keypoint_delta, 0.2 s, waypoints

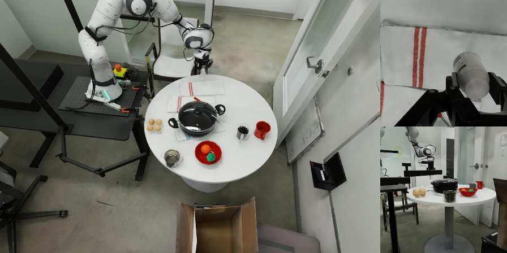R 99 1026 1201, 0 100 0, 98 0 21, 37. Camera 1171, 1 82 57, 100 -1 0

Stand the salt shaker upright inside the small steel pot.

R502501501536500508463500492
